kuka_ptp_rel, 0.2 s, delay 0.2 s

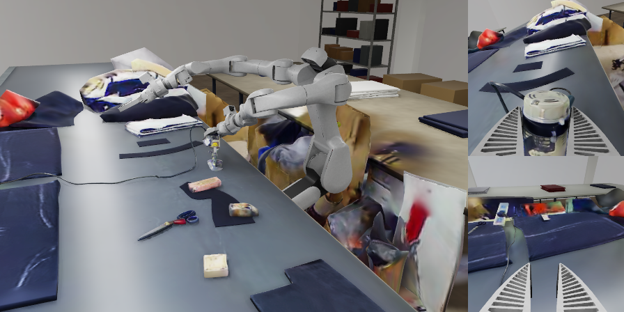R joints 21 -74 -90 -93 108 -23 -40, 784 -479 318, 85 -25 -47, -28 -96 0, 43. L joints -16 2 110 -108 -84 15 32, 350 -394 157, 27 -82 -50, -96 -19 -22, 79. Camera 945 1637 812, -31 -89 -34, -94 33 0

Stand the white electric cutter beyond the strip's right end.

R: GRIP(43.1)
L: PTP_REL {A1 -1.85, A2 0.69, A3 -1.81, A4 -1.72, A5 -2.34, A6 1.44, A7 0.32}
L: GRIP(38.6)
